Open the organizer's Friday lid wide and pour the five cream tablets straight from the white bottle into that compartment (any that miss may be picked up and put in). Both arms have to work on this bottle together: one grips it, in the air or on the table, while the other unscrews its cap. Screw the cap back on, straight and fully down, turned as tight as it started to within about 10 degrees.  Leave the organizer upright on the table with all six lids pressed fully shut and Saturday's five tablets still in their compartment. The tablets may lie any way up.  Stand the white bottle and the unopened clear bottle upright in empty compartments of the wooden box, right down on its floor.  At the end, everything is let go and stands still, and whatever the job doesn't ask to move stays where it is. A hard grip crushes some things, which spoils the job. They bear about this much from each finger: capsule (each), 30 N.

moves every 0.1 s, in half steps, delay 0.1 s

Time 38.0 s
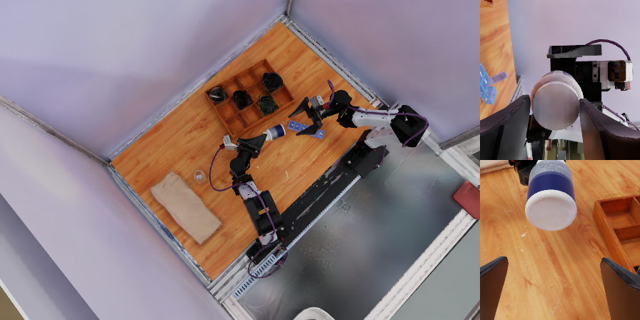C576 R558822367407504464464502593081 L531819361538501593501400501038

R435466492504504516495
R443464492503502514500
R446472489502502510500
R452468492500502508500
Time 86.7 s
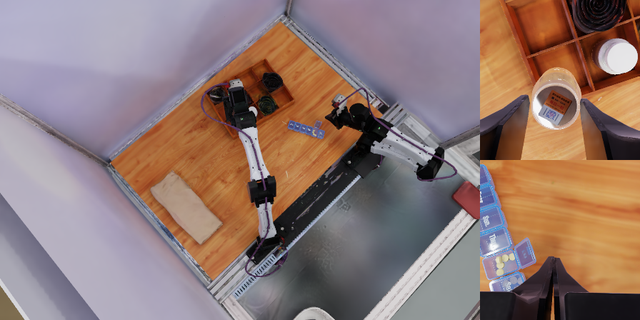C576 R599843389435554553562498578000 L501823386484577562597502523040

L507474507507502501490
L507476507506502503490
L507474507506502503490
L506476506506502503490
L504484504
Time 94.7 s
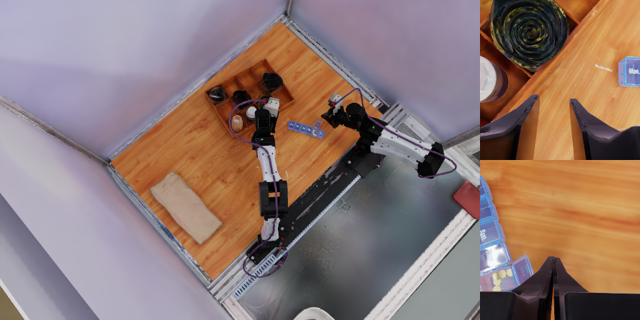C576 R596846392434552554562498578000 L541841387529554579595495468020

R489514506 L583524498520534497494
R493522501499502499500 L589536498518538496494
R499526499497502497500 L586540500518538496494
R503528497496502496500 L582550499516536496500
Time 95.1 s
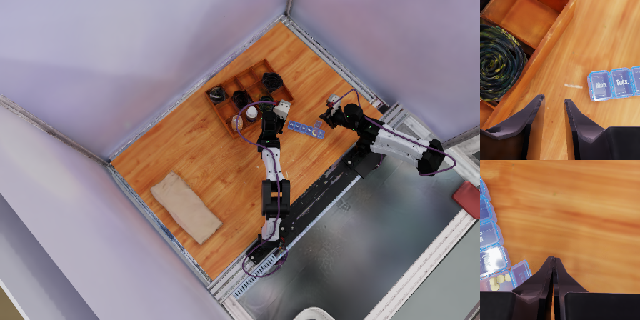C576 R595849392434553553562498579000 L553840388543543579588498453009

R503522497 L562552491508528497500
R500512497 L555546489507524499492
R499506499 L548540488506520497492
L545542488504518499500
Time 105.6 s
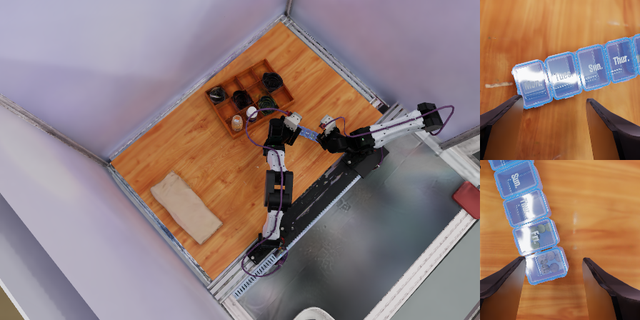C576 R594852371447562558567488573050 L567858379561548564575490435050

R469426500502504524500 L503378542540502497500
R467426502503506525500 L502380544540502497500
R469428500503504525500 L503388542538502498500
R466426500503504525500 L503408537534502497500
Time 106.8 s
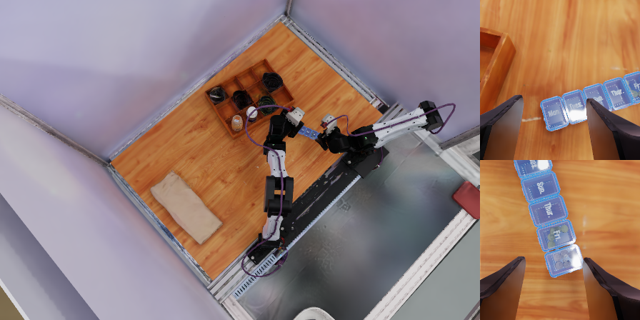C576 R591845368444560556568495574050 L568840385562533571575503434050

R485462510507506515500 L501518496494500500500
R493480510507504507500 L501518496494500500500
R496492507506502503500 L501516496494500500500
R497496503 L499516496
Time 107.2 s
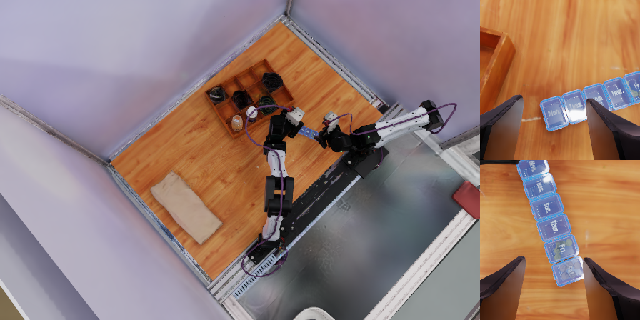C576 R590840370441555559570497572050 L568841385562534571575502434050

R497496500 L499512496
L499508496
L501506496
L501504496
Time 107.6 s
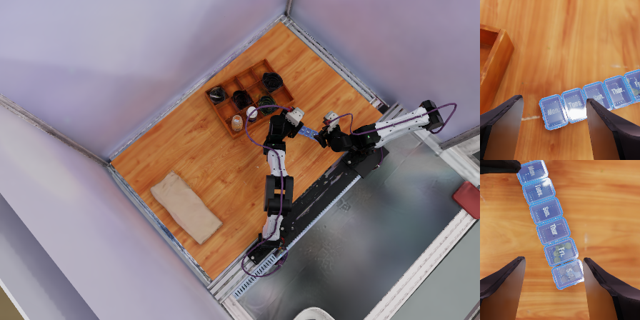C576 R589840370441554560570497571050 L568842385562534571575502434050

L500504497
L500504497
hold
hold
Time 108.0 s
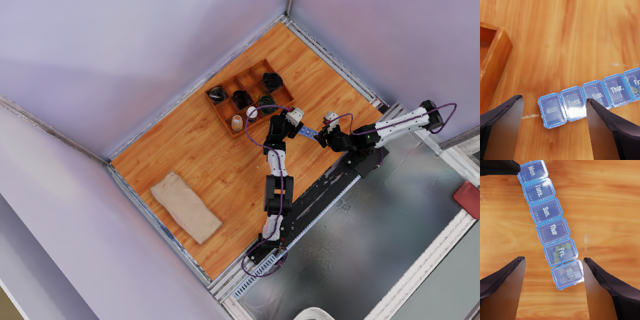C576 R589840370441554560570497572050 L568842385562535571575501434050

hold
hold
hold
hold
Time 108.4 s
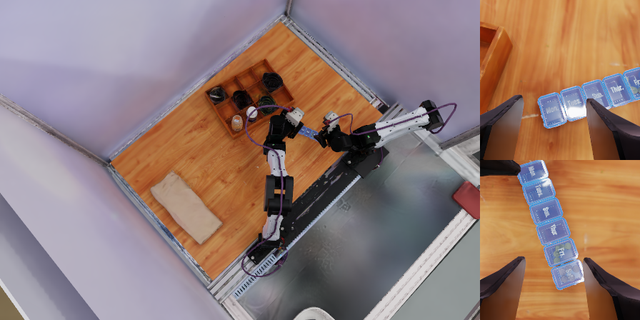C576 R589839370441554560570497572050 L568842385562535571575501434050

hold
hold
hold
hold
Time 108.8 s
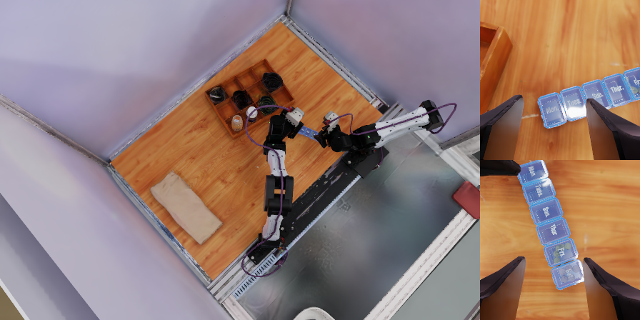C576 R589839370441554560570497572050 L568842385562535571575501434050

hold
hold
hold
hold
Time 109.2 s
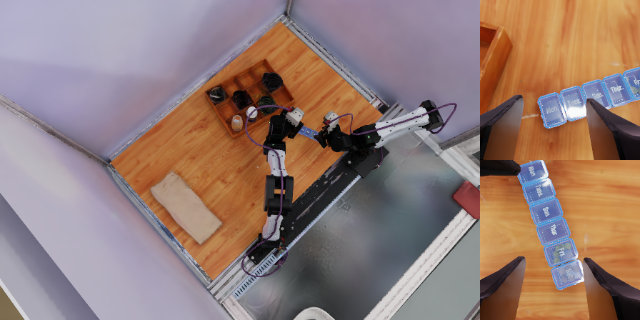C576 R589839370441554560570497572050 L568842385562535571575501434050

done
